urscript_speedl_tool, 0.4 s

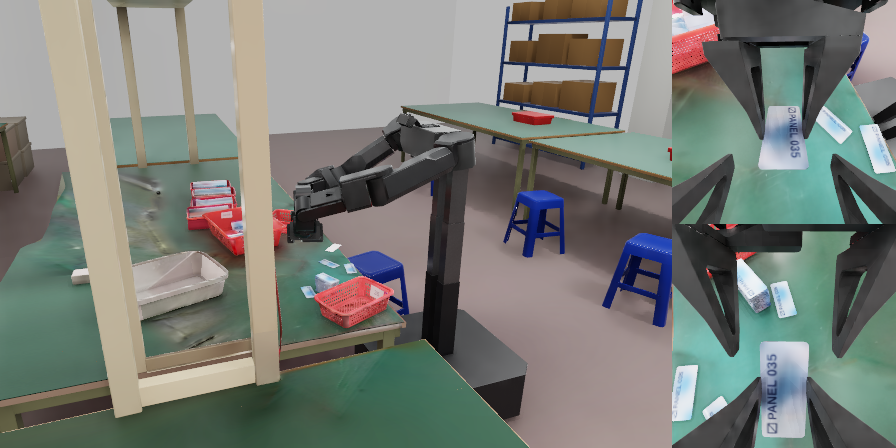R -111 671 1706, 7 71 -70, -100 1 -8, 34. L -109 663 1667, -5 64 77, 100 -1 7, 75. Camera 807, 0 34 94, 100 0 0

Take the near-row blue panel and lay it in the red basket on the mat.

speedl(in_tool([0.000, 0.000, 0.000, 0.00, 0.00, 0.00]), a=5) # right
rq_move(194) # right
speedl(in_tool([0.001, -0.002, 0.011, -0.01, 0.00, 0.00]), a=5) # left
rq_move(60) # left
